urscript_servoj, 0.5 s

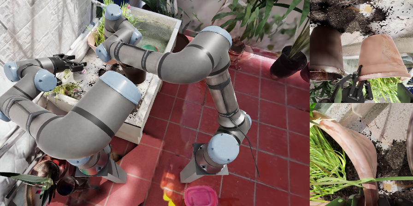R joints -39 -125 -73 -52 92 110, 603 246 315, 20 29 -94, -82 -48 -32, 13. L joints -30 -67 -134 -77 33 -81, 452 364 397, 68 -49 -54, 58 81 0, 83. Camera -183 -19 1080, 48 0 -88, -1 -100 -1
servoj([-0.6721, -2.1807, -1.2682, -0.9008, 1.5997, 1.9127]) # right
rq_move(216) # right
servoj([-0.5305, -1.1752, -2.3301, -1.3381, 0.5770, -1.4220]) # left
rq_move(14) # left

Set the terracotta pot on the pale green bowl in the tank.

servoj([-0.7075, -2.1343, -1.1845, -1.0171, 1.6100, 1.8781]) # right
rq_move(255) # right
